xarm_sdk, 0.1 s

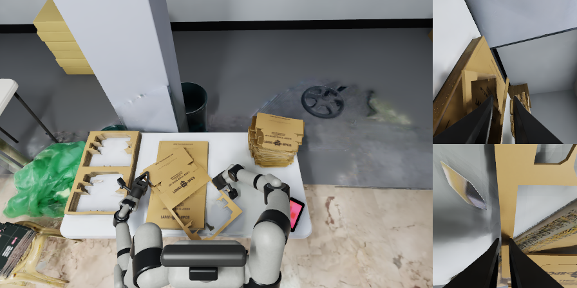R 446 -19 31, 17 42 -89, -67 71 21, 11. L 458 327 126, 95 -31 -8, -1 -28 96, 24. Camera -81 -35 1260, 53 1 -85, -1 -100 -1
right.set_servo_cartesian([445.9, -19.4, 31.5, 166.9, 23.4, -142.2])
right.set_gripper_position(105)
left.set_servo_cartesian([458.3, 327.1, 125.6, 95.0, -15.7, 70.6])
left.set_gripper_position(227)

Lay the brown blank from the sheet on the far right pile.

right.set_servo_cartesian([442.4, -19.7, 28.5, 166.6, 23.0, -142.2])
right.set_gripper_position(0)
left.set_servo_cartesian([469.3, 321.7, 126.5, 95.0, -15.8, 70.2])
left.set_gripper_position(201)
